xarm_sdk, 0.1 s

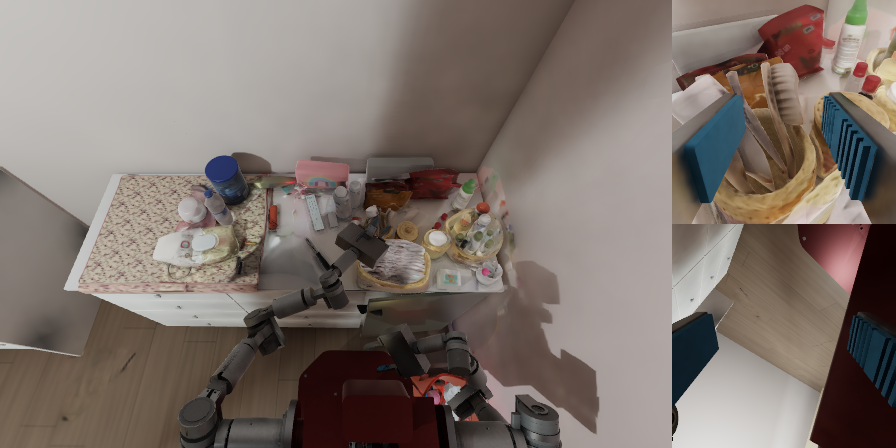R 200 -47 -7, -9 68 -72, -77 -51 -38, 74. L 594 -72 166, 74 -56 -36, -60 -80 1, 43. Camera 76 50 1128, 48 3 -88, 1 -100 -2
right.set_servo_cartesian([200.3, -47.2, -6.7, -152.1, 35.1, -39.8])
right.set_gripper_position(849)
left.set_servo_cartesian([594.0, -72.2, 166.2, 178.1, -68.8, -35.0])
left.set_gripper_position(497)

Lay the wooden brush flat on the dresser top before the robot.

right.set_servo_cartesian([200.4, -47.2, -6.8, -152.1, 35.1, -39.8])
right.set_gripper_position(850)
left.set_servo_cartesian([603.1, -78.8, 159.3, 173.4, -68.8, -30.1])
left.set_gripper_position(466)
